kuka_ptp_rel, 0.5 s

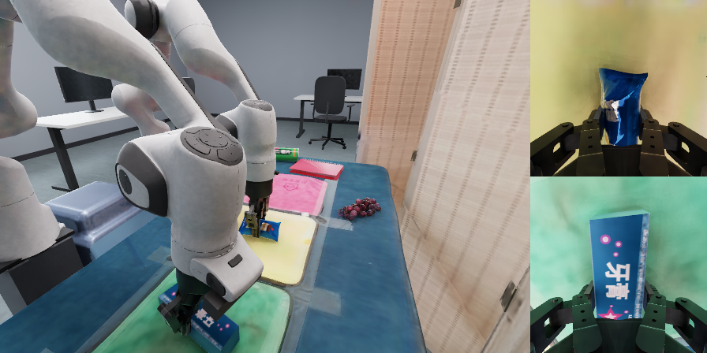R joints 13 33 -15 -111 13 130 -41, 565 -262 34, -21 3 -98, -25 -97 2, 46. L joints -23 32 0 -115 -1 147 109, 557 19 32, 0 0 -100, -6 100 0, 33. Camera 786 -492 425, -35 85 -40, 93 38 0

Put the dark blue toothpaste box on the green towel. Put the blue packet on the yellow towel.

R: PTP_REL {A1 0.01, A2 0.25, A3 -0.05, A4 0.43, A5 -0.08, A6 -0.59, A7 -0.23}
R: GRIP(6.1)
L: PTP_REL {A1 0.29, A2 -0.09, A3 -0.24, A4 -0.06, A5 0.23, A6 -0.02, A7 -0.10}
L: GRIP(33.3)
